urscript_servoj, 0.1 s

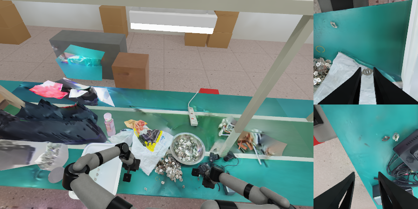R joints -59 77 -82 -127 14 52 -39, 295 -270 107, -1 -2 -100, 95 -30 -1, 41. L joints -81 58 -95 -100 -50 -46 -36, 331 211 135, -1 -1 -100, 9 100 -1, 20. Camera -82 54 1170, 70 3 -71, 7 -100 3
servoj([-1.0314, 1.3423, -1.4372, -2.2098, 0.2430, 0.9122, -0.6809]) # right
rq_move(140) # right
servoj([-1.4112, 1.0172, -1.6632, -1.7511, -0.8760, -0.8079, -0.6340]) # left
rq_move(197) # left

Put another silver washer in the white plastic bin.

servoj([-0.9974, 1.2695, -1.4110, -2.2308, 0.3013, 0.9862, -0.6023]) # right
rq_move(137) # right
servoj([-1.4106, 1.0856, -1.6659, -1.7012, -0.8609, -0.8043, -0.6145]) # left
rq_move(228) # left
